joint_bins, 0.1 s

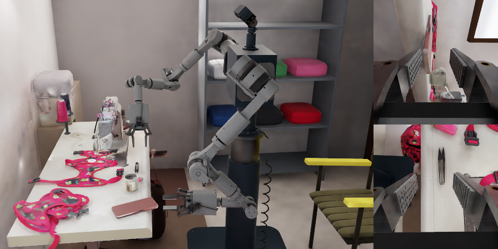R joints -53 77 69 -86 64 85 -50, 497 -87 98, -3 50 -87, 100 6 0, 50. L joints 46 96 69 -86 0 135 89, 365 329 25, 100 -3 0, 0 0 100, 40. Torso joints 103. Base. Camera 336 1683 846, -4 -94 -34, -100 4 0

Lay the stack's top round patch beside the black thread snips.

128 128 128 128 128 128 128 159 128 128 128 128 128 128 128 132 128 128 128 128
